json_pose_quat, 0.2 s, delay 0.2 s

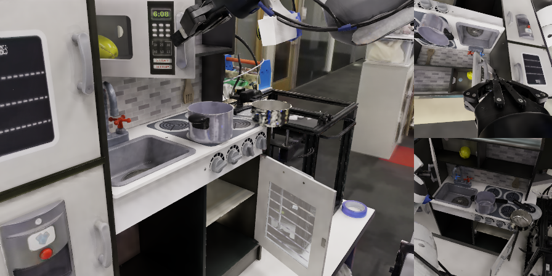R 580 364 814, 82 11 -57, -13 99 0, 0. Camera 156 884 886, 53 -77 -36, -82 -58 1
{"arm": {"position": [0.580, 0.364, 0.814], "rotation": [0.463, -0.058, 0.884, 0.030], "gripper": 0.000}}

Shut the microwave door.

{"arm": {"position": [0.592, 0.335, 0.814], "rotation": [0.463, -0.057, 0.884, 0.030]}}
